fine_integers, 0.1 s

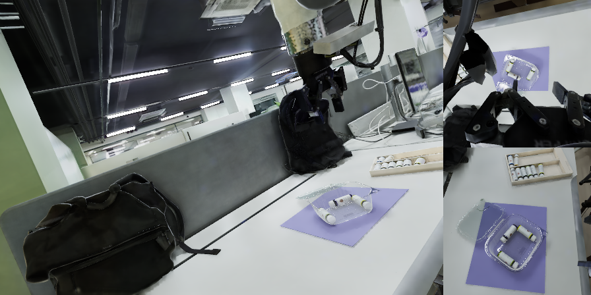R 363 59 322, 14 -18 -97, 21 97 -15, 61. Camera 37 565 372, 87 -50 -5, -48 -80 -36
36261,5923,32153,2932,29554,-2444,6118

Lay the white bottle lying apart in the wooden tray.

39127,5130,27735,4099,29703,-978,3596
